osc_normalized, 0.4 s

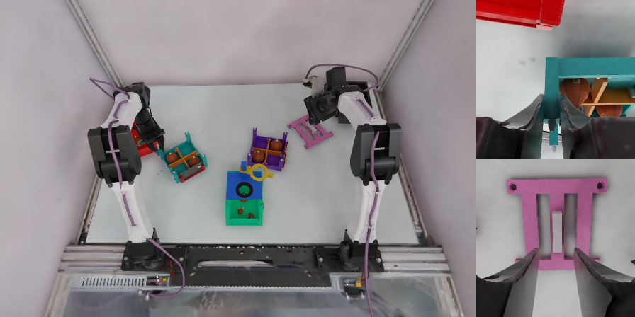R 504 -249 87, 46 26 -85, 50 -86 1, 36. L 370 327 85, -6 -3 -100, 56 -83 -1, 14. Camera -174 13 968, 50 3 -87, 1 -100 -3

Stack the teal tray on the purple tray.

[0.000, 0.000, 0.000, 0.000, 0.000, 0.000, 0.15, 0.135, -0.553, 0.303, 0.012, -0.030, 0.341, 1.00]
